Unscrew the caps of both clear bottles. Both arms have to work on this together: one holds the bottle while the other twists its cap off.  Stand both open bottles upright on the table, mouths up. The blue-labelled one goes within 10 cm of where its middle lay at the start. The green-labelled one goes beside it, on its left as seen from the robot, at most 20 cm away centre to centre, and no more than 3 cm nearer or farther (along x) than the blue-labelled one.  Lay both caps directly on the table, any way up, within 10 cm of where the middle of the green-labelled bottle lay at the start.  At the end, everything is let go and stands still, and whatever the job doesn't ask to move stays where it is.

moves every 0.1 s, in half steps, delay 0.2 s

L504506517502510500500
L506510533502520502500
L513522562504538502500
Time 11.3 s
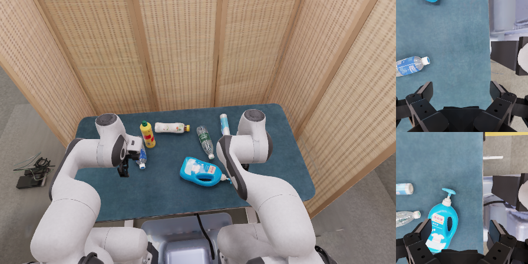C555 R547738374501600497503497400085e550651258 L423740370499600497501497400085e424650256

L517534586504552504500
L516550608503566506500
L515560620501572508500
L508570626499576508500
L502574627499576508500
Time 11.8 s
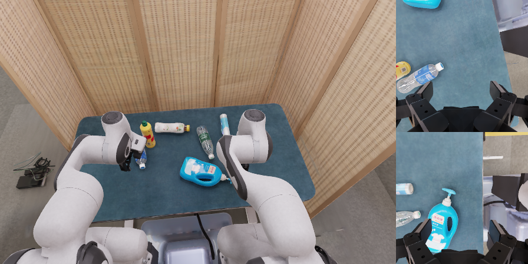C555 R547738374501600497503497400085e550651258 L426743382497600504470503405085e423647265

L492580626501576508500
L485584621503576508500
L469594613503578508500
L458604608503578510500
L446624603505576511500
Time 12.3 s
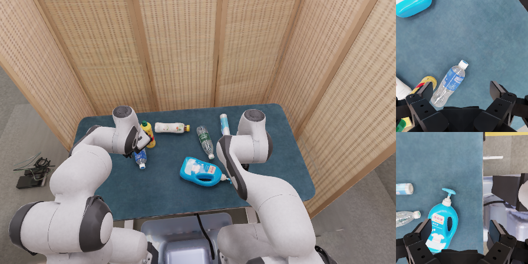C555 R547738374501600497503497400085e550651258 L425756403496599510429504429085e422644290

L443642600505572511500
L452650585503558508500
L464648572500544504500
L478628556500528502500
L483606544500516502500
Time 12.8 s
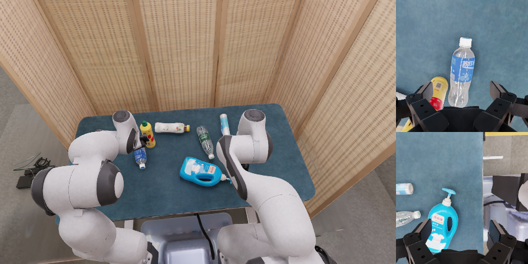C555 R547738374501600497503497400085e550651258 L417778418496599515406502465085e423647314

L490576533500508500500
L495552524
L498530518
L499516512
L499510510
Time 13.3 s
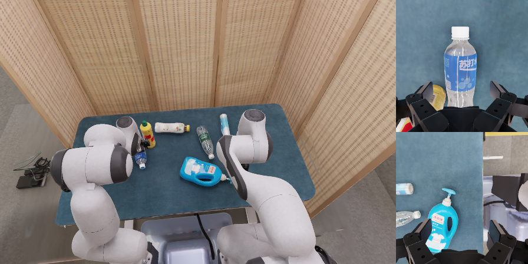C555 R547738374501600497503497400085e550651258 L415792423496599514404500471085e424653329

L499508508
L499508506
L499510506
L497510506
L498510504
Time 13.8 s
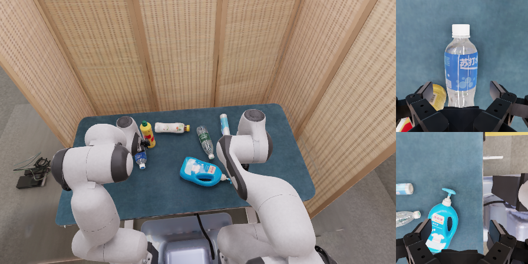C555 R547738374501600497503497400085e550651258 L415792423496599515404501471085e424654330

L500508504
L500504502
hold
hold
hold
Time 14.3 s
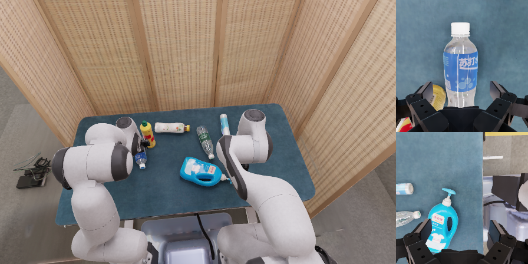C555 R547738374501600497503497400085e550651258 L414794424497599515404501471085e424655331

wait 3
L500514500
L500528504
L499554508
L499576512
L496584514
L496584518
